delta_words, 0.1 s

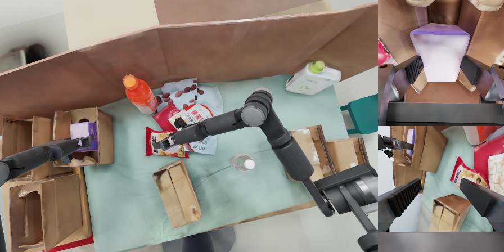R -87 654 25, -70 70 -15, 59 68 43, 73. L -390 701 37, -3 96 26, -100 0 -9, 59. Camera 868, 0 99 12, 100 0 0

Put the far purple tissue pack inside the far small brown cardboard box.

R right 0 tipaway 0 open 1 L right 1 down 15 near 1 tipaway 0 close 6
